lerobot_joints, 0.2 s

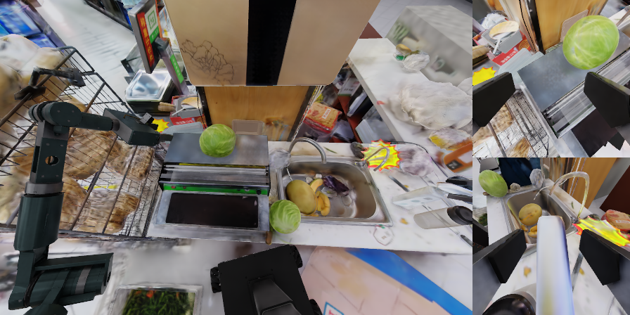R joints -137 38 155 -69 118 98 -94, 332 -742 217, 57 59 -57, 71 -70 0, 61. L joints -142 -80 113 -74 -45 85 25, 760 284 360, 39 -48 -79, -78 -63 0, 80. Torso joints 213. Base. Camera 325 88 806, 50 -10 -86, -23 -97 -3
{"right_j1.pos": -137.0, "right_j2.pos": 37.6, "right_j3.pos": 155.1, "right_j4.pos": -68.9, "right_j5.pos": 117.8, "right_j6.pos": 98.1, "right_j7.pos": -94.0, "right_grip.pos": 77, "left_j1.pos": -141.6, "left_j2.pos": -80.0, "left_j3.pos": 113.4, "left_j4.pos": -73.8, "left_j5.pos": -45.4, "left_j6.pos": 84.6, "left_j7.pos": 25.3, "left_grip.pos": 99, "t1.pos": 212.7, "forward.pos": 0.0, "left.pos": 0.0, "turn_left.pos": 0.0}

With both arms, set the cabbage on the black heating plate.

{"right_j1.pos": -137.1, "right_j2.pos": 37.6, "right_j3.pos": 155.3, "right_j4.pos": -69.0, "right_j5.pos": 117.9, "right_j6.pos": 98.2, "right_j7.pos": -93.6, "right_grip.pos": 77, "left_j1.pos": -141.6, "left_j2.pos": -80.0, "left_j3.pos": 113.4, "left_j4.pos": -73.8, "left_j5.pos": -45.4, "left_j6.pos": 84.6, "left_j7.pos": 25.3, "left_grip.pos": 100, "t1.pos": 212.7, "forward.pos": 0.0, "left.pos": 0.0, "turn_left.pos": 0.0}
